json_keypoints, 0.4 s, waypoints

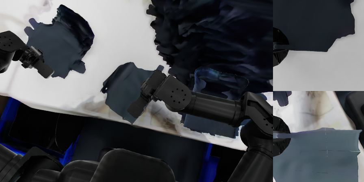R 375 -17 79, 8 -5 -100, 45 89 -1, 9. L 422 546 21, 11 20 -97, -87 49 0, 9. Camera 161 6 992, 23 5 -97, 22 -98 0
{"right": {"points": [364.8, -10.9, 198.8, 368.2, -29.7, 79.5, 381.2, -4.0, 79.3]}, "left": {"points": [408.4, 521.9, 138.0, 409.2, 552.6, 21.2, 434.3, 538.7, 21.2]}}

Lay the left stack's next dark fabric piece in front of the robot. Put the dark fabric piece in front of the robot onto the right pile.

{"right": {"points": [372.9, -71.6, 293.6, 379.9, -86.0, 174.3, 388.7, -68.0, 174.3]}, "left": {"points": [408.4, 521.8, 138.0, 412.9, 550.6, 21.1, 430.4, 540.9, 21.1]}}
